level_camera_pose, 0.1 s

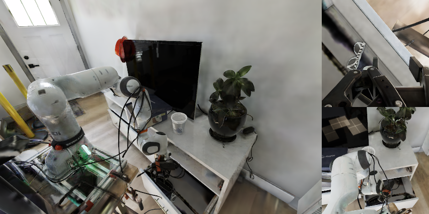R -76 910 484, -9 90 -43, -99 -12 -4, 52. Camera 1227, -4 53 85, 100 8 0
R481727371491590457401488496052

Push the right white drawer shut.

R476728358502590457404513523052
